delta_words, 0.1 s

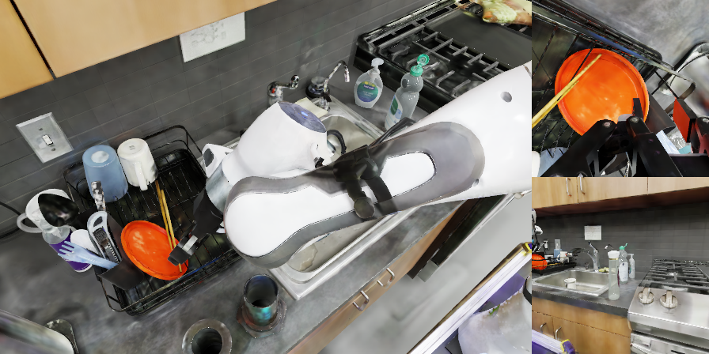R -150 565 285, -57 80 -16, -29 -39 -87, 35. Camera 875, 0 78 63, 100 0 0

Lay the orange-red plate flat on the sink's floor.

R left 45 down 2 away 11 tipnear 1 ccw 1 tipleft 4 close 5
